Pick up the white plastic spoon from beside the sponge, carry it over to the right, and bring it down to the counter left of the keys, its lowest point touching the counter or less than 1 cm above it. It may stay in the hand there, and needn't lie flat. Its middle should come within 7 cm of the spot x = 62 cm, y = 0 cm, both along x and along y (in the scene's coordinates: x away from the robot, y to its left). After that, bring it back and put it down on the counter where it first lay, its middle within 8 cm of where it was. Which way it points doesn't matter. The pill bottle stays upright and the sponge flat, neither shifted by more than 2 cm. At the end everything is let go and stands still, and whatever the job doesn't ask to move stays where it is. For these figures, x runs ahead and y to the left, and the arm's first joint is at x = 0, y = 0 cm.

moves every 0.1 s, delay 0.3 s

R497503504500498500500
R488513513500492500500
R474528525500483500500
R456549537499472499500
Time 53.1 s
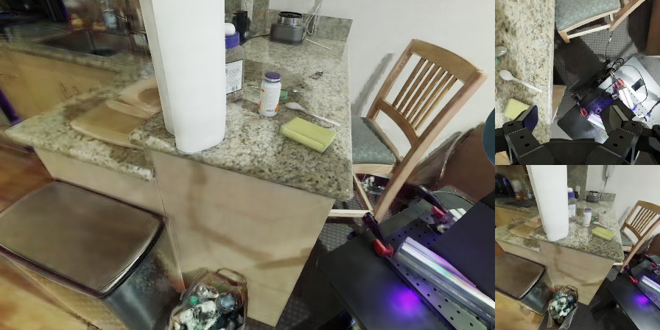C541 R601504391499600503597501474085

R437571544499462499500
R418593544498453499500
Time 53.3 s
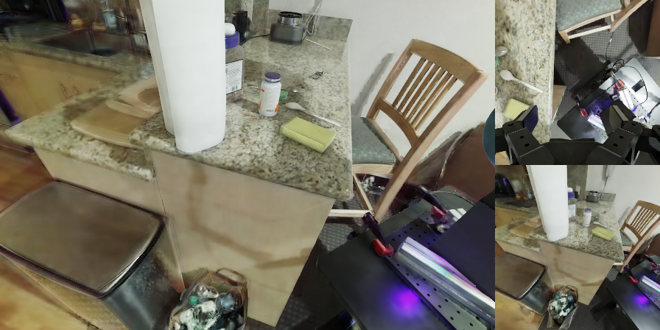C541 R600506393499600503597502478085

R431579533499462499500
R421592523498457499500
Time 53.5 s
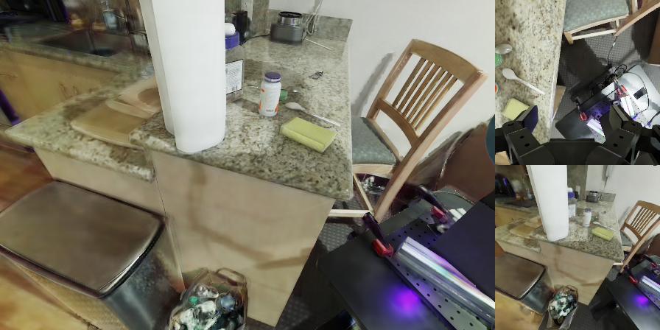C541 R594511398499600503599501490085

R414604511498455499500
R431585504499463499500
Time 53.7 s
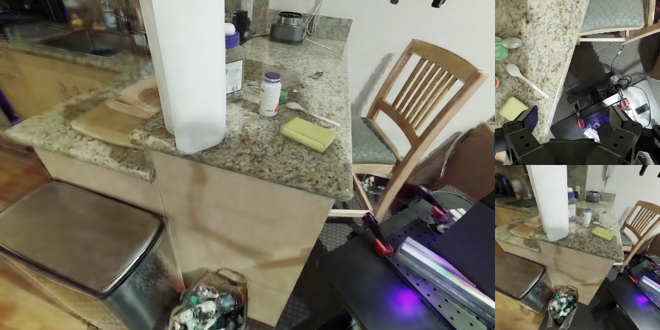C541 R585522404499600502600501509085

R424596493499460499500
R424600482499459499500
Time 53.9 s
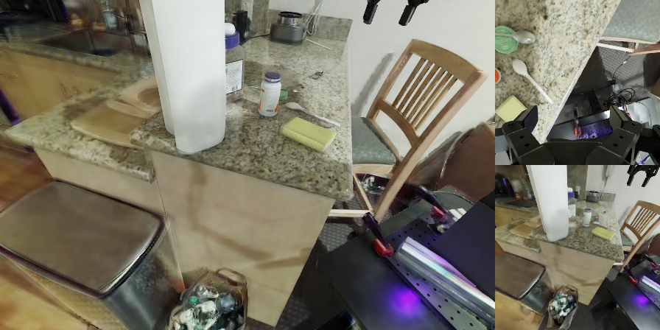C541 R576532407499600502597501525085

R441581482499468499500
R443582475499468499500
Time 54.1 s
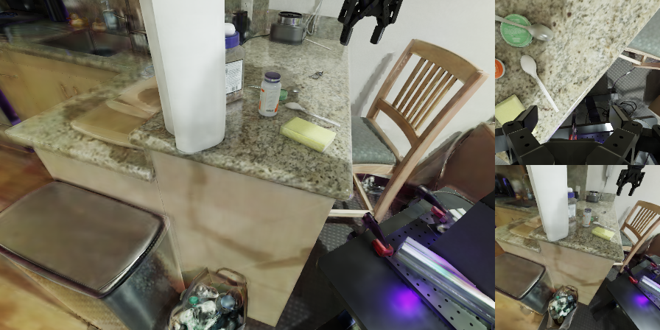C541 R566543408499600501591500542085

R452574472499472498500
R462562474499477499500
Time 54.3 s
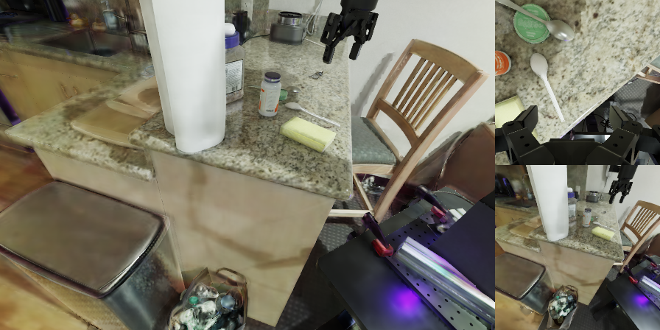C541 R557554406499600501583500556085

R474545479499484499500
R485529485499490499500
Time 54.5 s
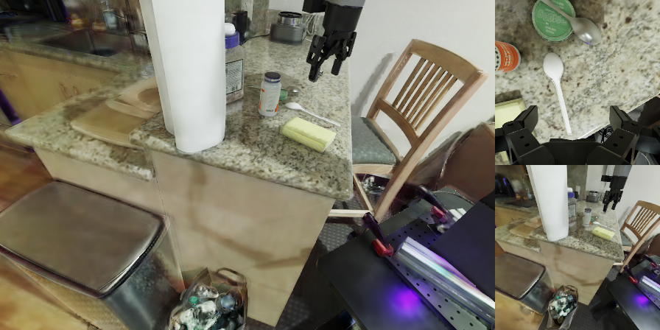C541 R551563404499600501576500565085

R493516491499494499500
R498509494499497499500
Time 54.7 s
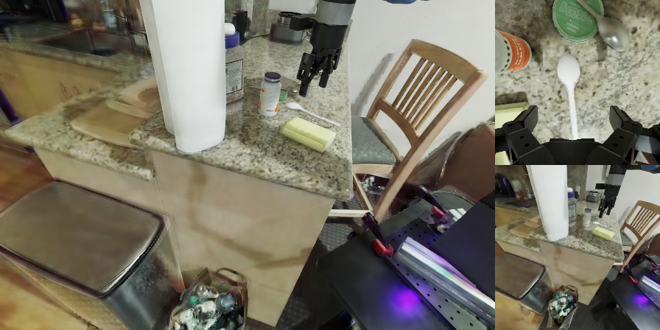C541 R546570401499600501569500572085

R500506496
R501504497
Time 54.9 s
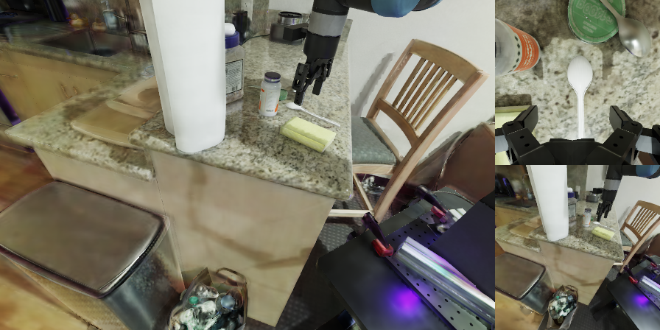C541 R544573399500600501566500575085

R501503497
R501502498
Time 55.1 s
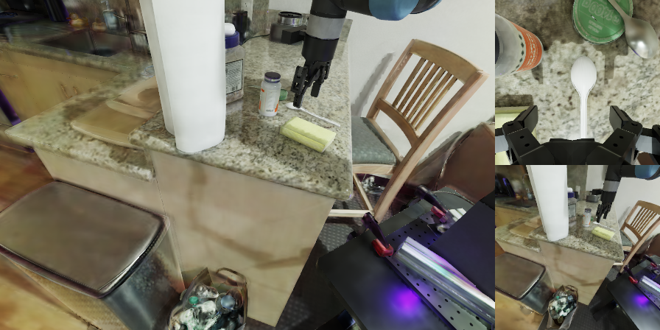C541 R544573399500600501566500575085

hold
hold
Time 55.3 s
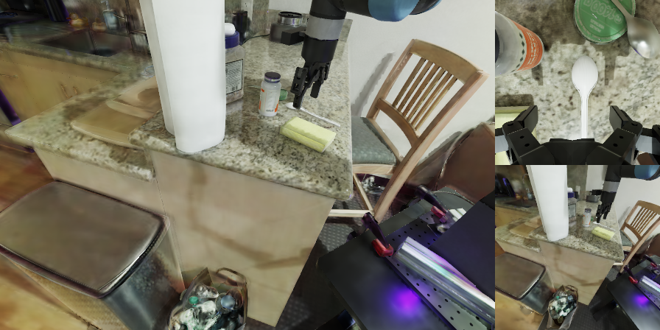C541 R544574399500600500565500576085

hold
hold
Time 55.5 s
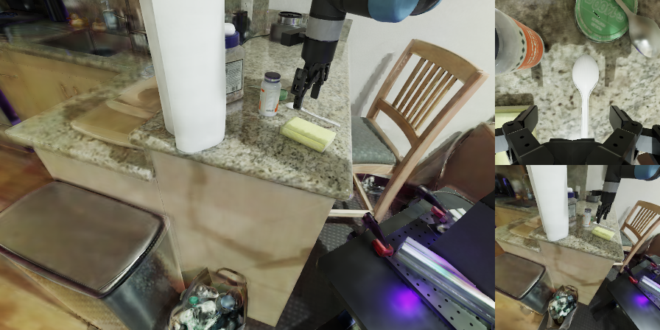C541 R544574398500600500565500576085

R504502504500500500472
R509504507500499500472
R512506511500498500472
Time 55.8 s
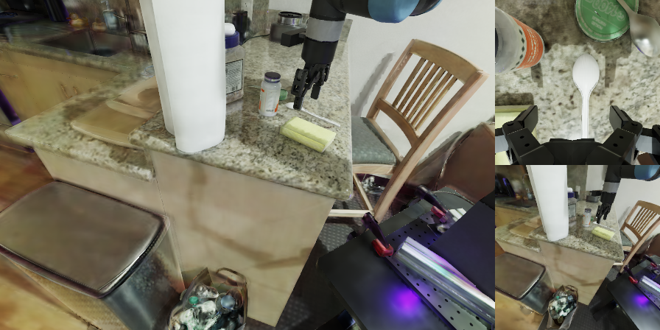C541 R544574398500600500565500576085

R511511510
R508515508500499500460
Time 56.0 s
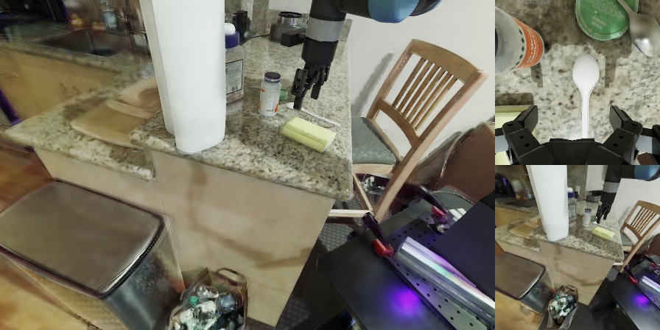C541 R545574399500600500565500576085

R505513505500499500470
R503510503500500500470
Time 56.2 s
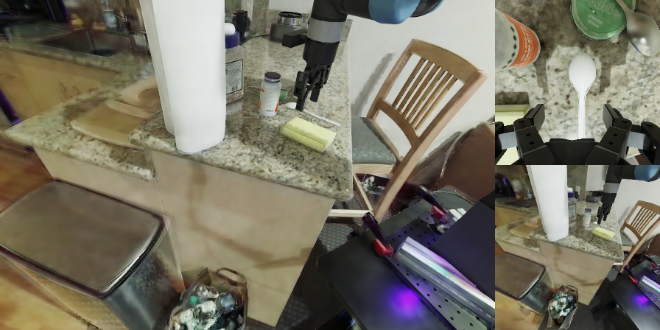C541 R546575400501600500564500576057

R501506502500500500470
R501503501500500500485
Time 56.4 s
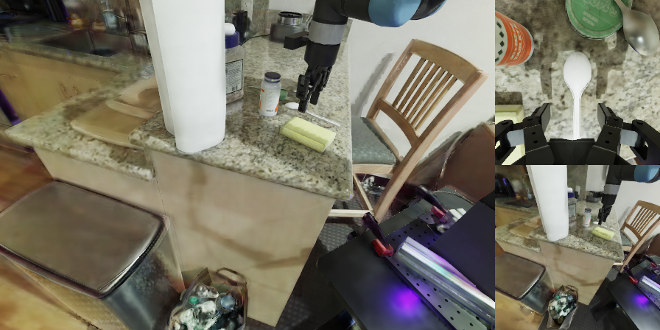C541 R547577400501600500564500577057

R501501501500500500473
R501500501500500500473
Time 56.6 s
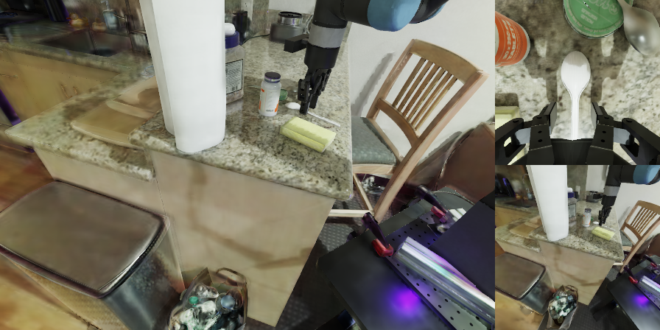C541 R547578401501600500564500577027

R500500501500500500473
hold
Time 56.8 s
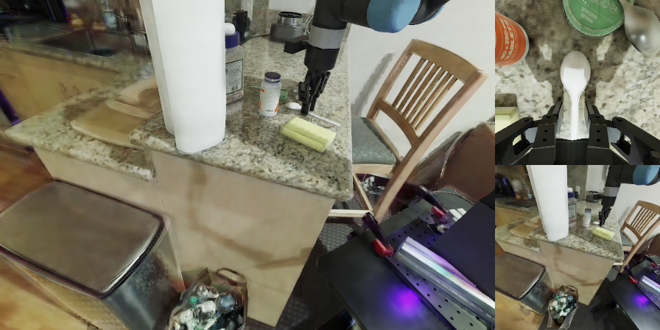C541 R547578401501600500564500577027

R500500501500500501488
R500500501500500500490
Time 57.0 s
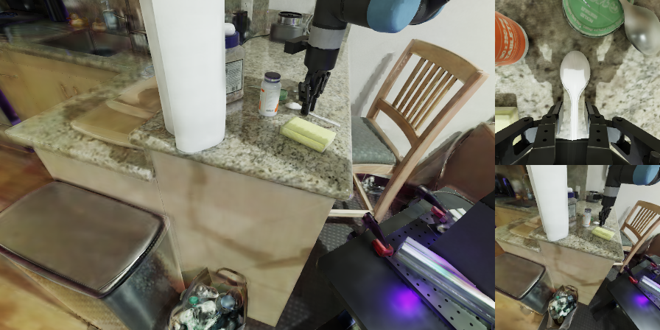C541 R547578401501600500564500577012

R500500501500500500490
R500500500500500500490
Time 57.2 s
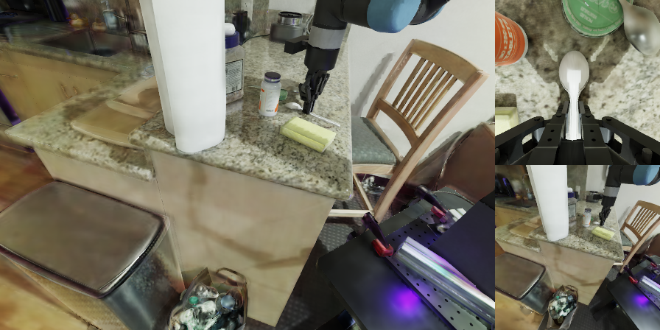C541 R547578401501600500564500577010

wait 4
R500482500
R500465500
R503453511
R506446522
R509444532
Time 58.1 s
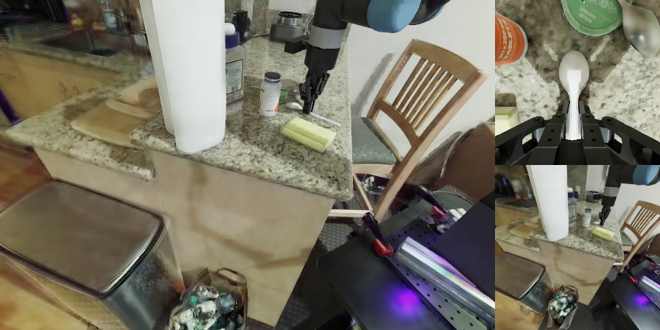C541 R547577401501600499564500577010

R511443539
R509456532
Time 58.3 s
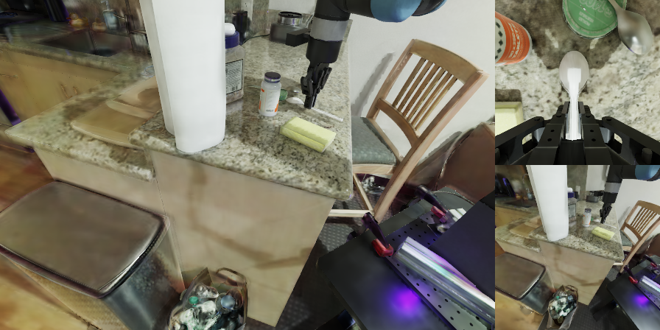C541 R548571402501600499564500577010

R506468523
R504480514
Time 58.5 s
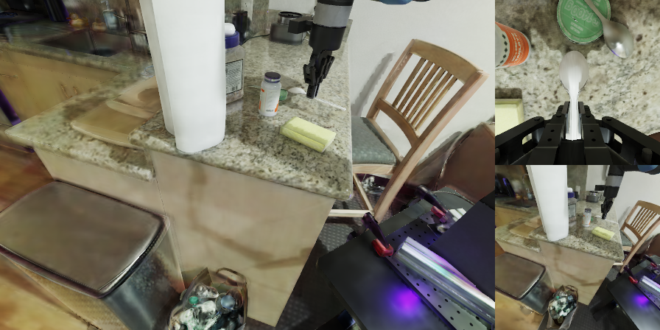C541 R549565406501600499564500577010

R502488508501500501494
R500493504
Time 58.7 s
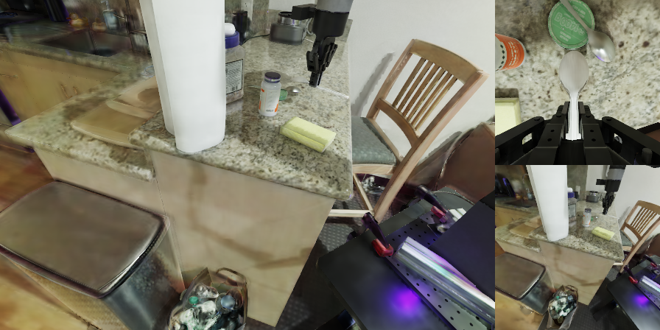C541 R550560410501600499564500577006

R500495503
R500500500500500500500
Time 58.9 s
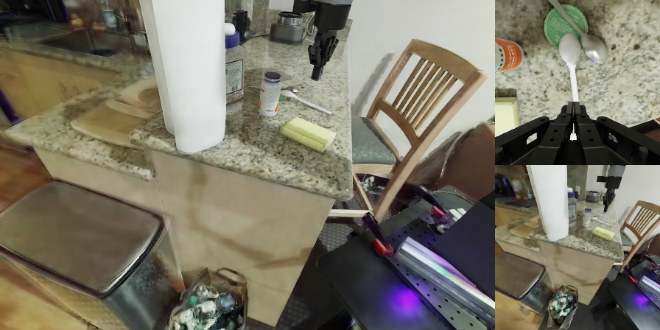C541 R551559411501600499564500577001

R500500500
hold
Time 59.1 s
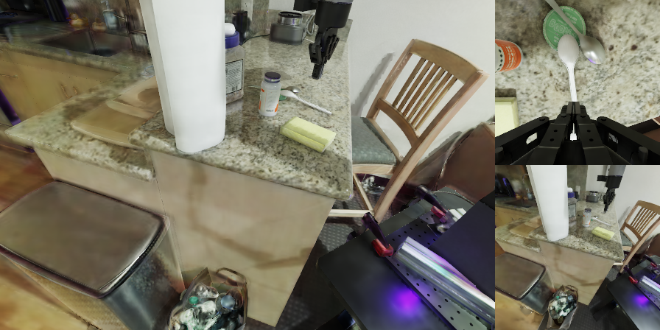C541 R551558411500600499564500577001

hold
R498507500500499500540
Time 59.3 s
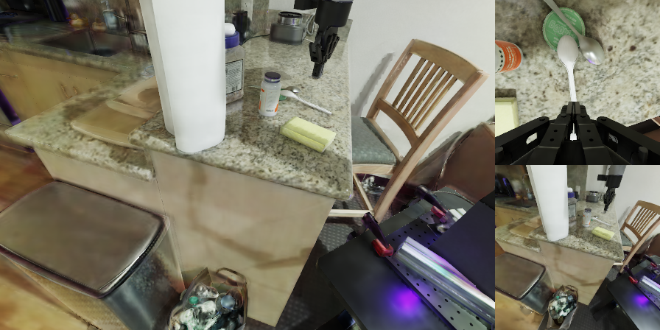C541 R551558412500600500564500577001

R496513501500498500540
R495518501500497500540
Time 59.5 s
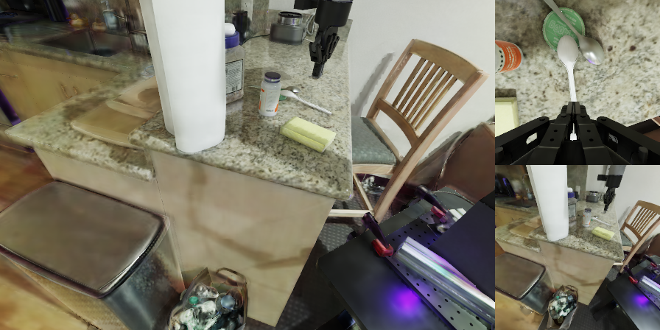C541 R551558412500600499564500577001

R494521501500496500540
R494522500500496500526
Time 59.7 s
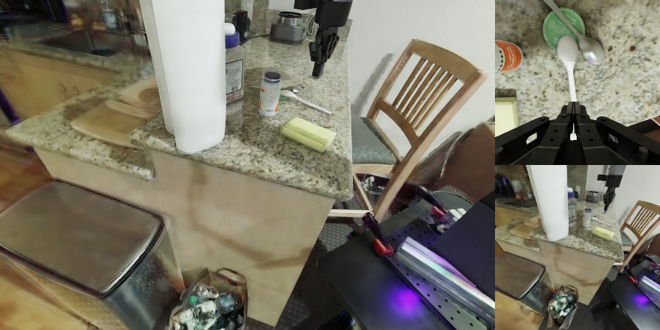C541 R551558412500600500564500577001

R494522500500496500511
R495520499500496500500
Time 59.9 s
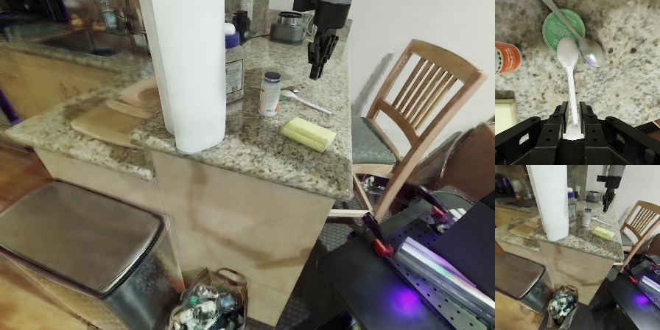C541 R550560412500600500563500578031

R495519499499497500500
R496517499499497499500
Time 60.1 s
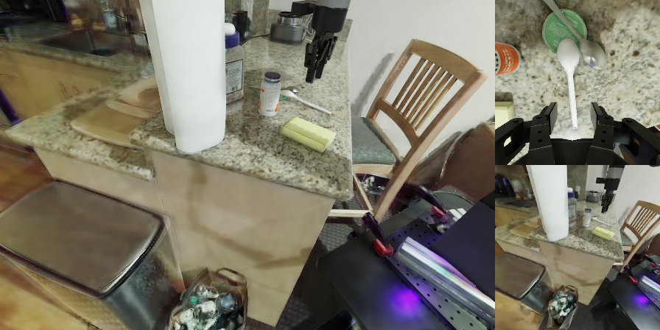C541 R549562413500600500561500579041

R496516498499497499500
R496515498
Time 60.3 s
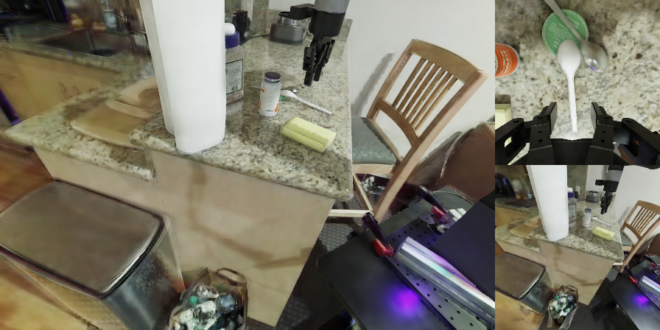C541 R549564413500600500560500580041

R496514499
R496513499500498500500
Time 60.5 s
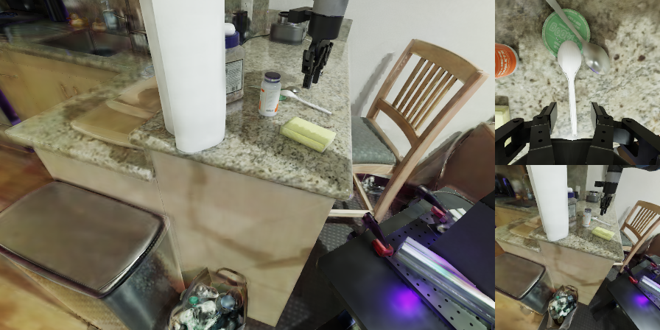C541 R548565413500600500559500580041

R496512500
R497511499500498500500
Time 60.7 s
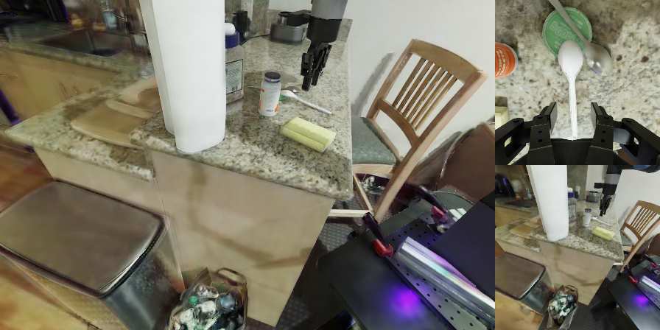C541 R548567413500600500559500581041

R497510499
R498510498
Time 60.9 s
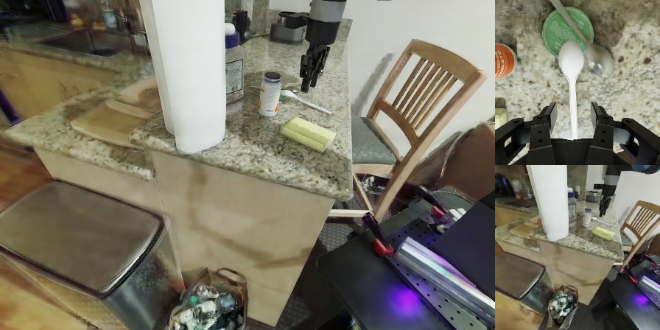C541 R547568413500600500558500581041

R498509498500498500500
R498509498
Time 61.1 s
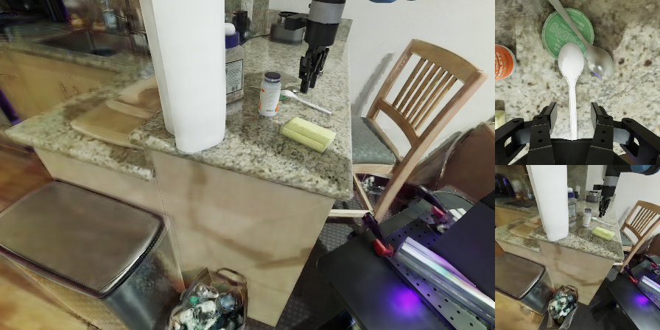C541 R547569414500600500558500582041

R498509498
R498508497
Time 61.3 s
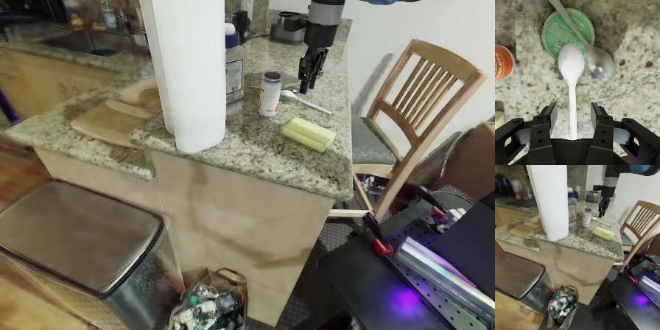C541 R547569414500600500557500582041

R499508497
R499508497499499500500
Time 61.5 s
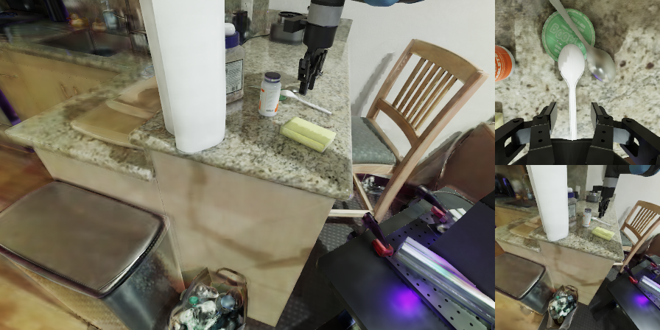C541 R547570414500600501557500582041

R499508497
R499508497
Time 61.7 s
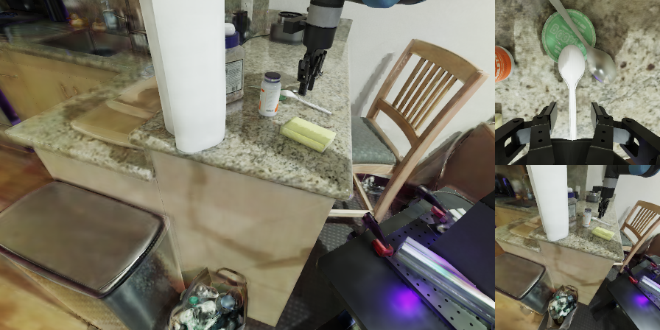C541 R546570414500600501557499582041

R499508497499498499500
R499508498
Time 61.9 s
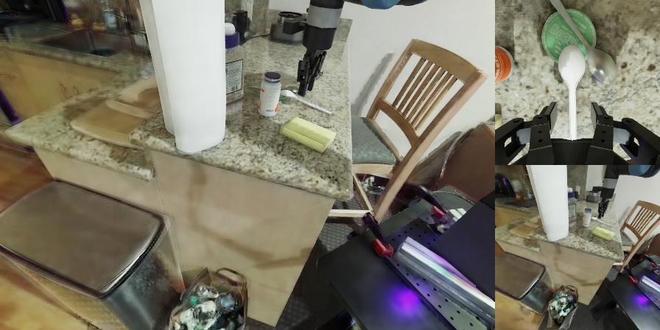C541 R546571414500600501556500583041

R498508498
R498507498
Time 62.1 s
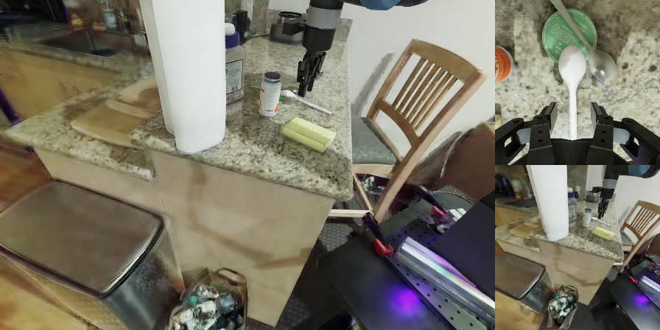C541 R546571414500600500556500583041

R498506498
R499505498
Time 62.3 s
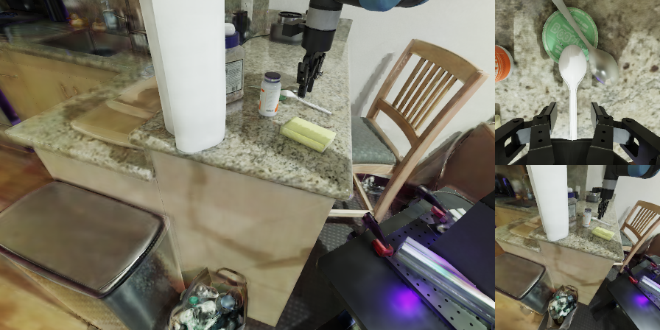C541 R546572414500600500555500583041

R499504499
R499503499
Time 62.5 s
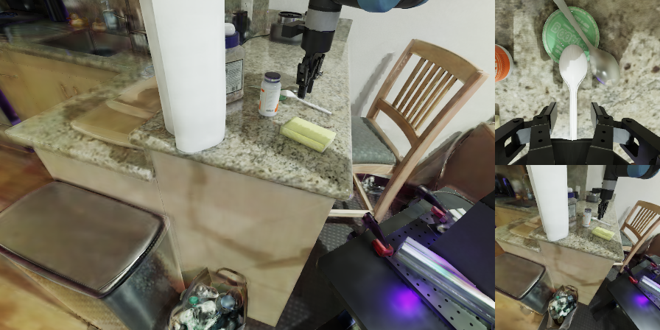C541 R546573414500600500555500583041

R499503499
R500502499
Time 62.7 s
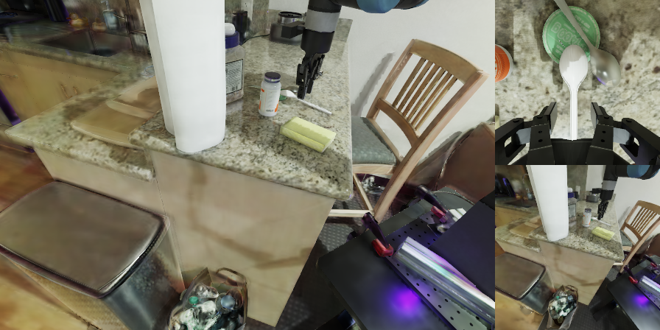C541 R546573414500600500555500583041

hold
hold
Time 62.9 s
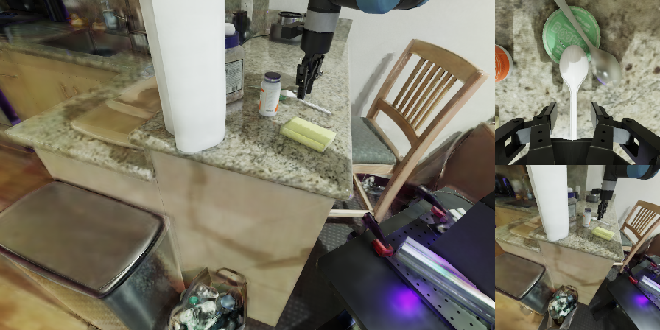C541 R546573414501600500555500584041

hold
hold
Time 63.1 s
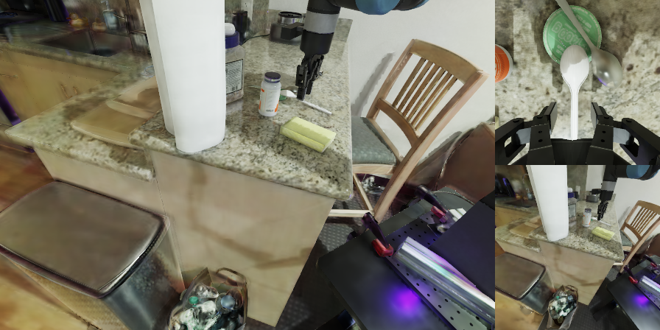C541 R546574414501600500555500584041

R500505499500500500491
R500509499500500500491
R500514499500500500486
R500517499500500500486
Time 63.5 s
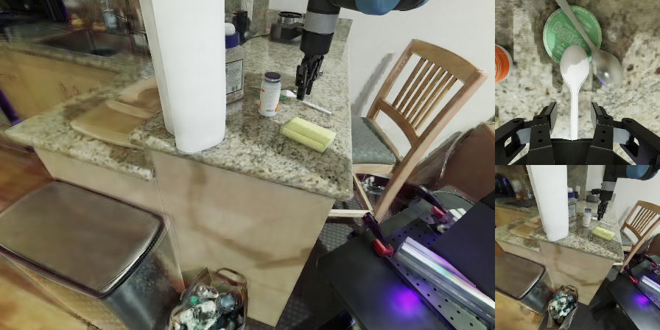C541 R546574414501600500555500584041

R500514500500500500494
R500510500500500500494
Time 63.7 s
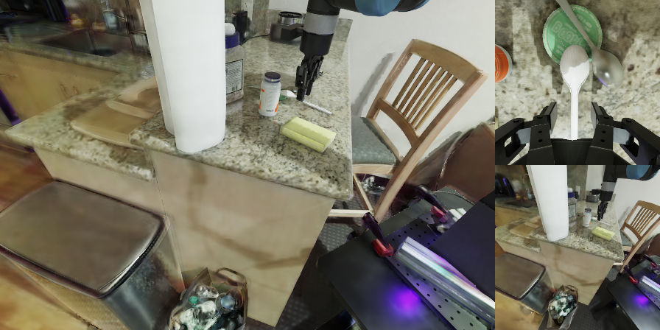C541 R546575414501600500555500584033

R501506500500500500472
R501503500500500500473
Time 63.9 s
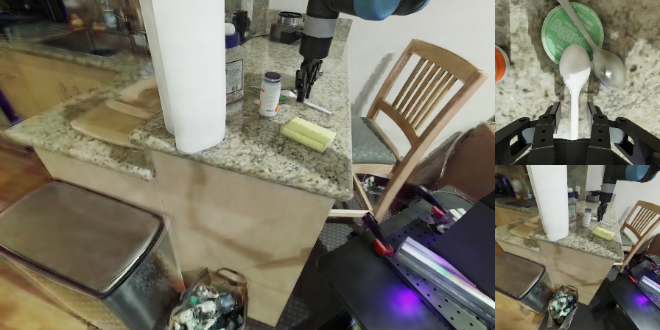C541 R546577413501600500555500584027

R501501499500500500473
R501500500500500500474
